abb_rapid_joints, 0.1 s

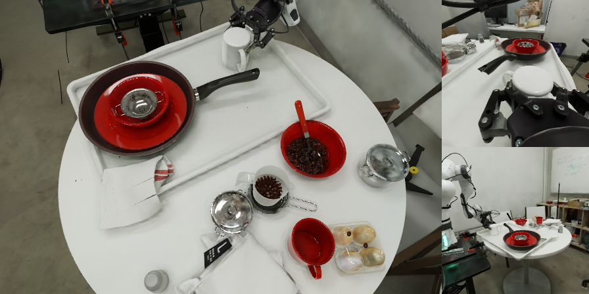R joints 58 53 -6 -108 -52 104 -18, 416 216 73, 37 -85 -37, -92 -40 0, 83. Camera 1028 -34 688, -43 15 -89, 31 95 1
MoveAbsJ [58.0,53.4,-5.7,-107.6,-52.2,104.3,-18.2], vmax, fine, tool0;
g_MoveTo 83.2;

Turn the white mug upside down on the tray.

MoveAbsJ [57.8,52.9,-5.6,-108.1,-52.0,104.5,-18.6], vmax, fine, tool0;
g_MoveTo 88.2;
